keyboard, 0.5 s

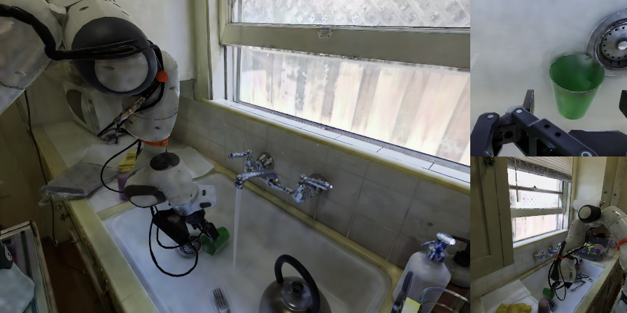R -94 621 615, 23 95 22, -73 2 69, 89. Camera 547, 0 47 89, 100 -1 0

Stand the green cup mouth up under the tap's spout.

-
